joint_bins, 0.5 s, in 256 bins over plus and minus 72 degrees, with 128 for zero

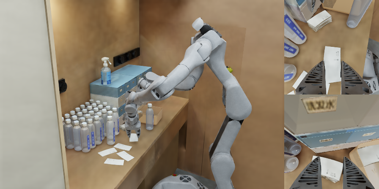R joints -50 24 4 -105 17 -68 -47, 508 -195 74, 41 -22 -88, -45 -89 1, 70. L joints -2 52 91 -99 -29 30 -32, 416 54 51, 3 -46 -88, -100 -8 0, 52. Camera 124 1776 991, 13 -93 -34, -99 -14 0

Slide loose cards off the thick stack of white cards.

135 129 132 150 140 157 110 105 129 143 130 118 130 123 128 101
